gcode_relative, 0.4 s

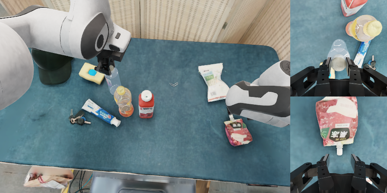R 456 -364 70, 0 1 -100, -16 99 1, 45. L 525 166 228, 0 0 -100, -97 23 0, 29. Camera 150 2 813, 42 3 -91, 9 -100 0

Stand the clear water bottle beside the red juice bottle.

T2 G91 G1 X28.0 Y-94.8 Z-3.2 A0.0 B0.0 C0.0 S0.2
